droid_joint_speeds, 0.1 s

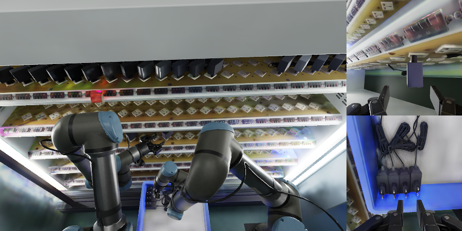R joints -21 -140 -116 4 100 163, 293 137 -167, -7 31 -95, -100 3 8, 24. L joints -86 -134 -138 65 44 200, 512 95 78, 67 -66 -34, 71 71 0, 66. Camera -81 10 948, 67 0 -74, -3 -100 -2

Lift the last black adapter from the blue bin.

[0.30, -0.32, 0.17, 0.11, -0.31, 0.28, 0.72, 0.00, 0.00, 0.00, 0.00, 0.00, 0.00, 0.25]
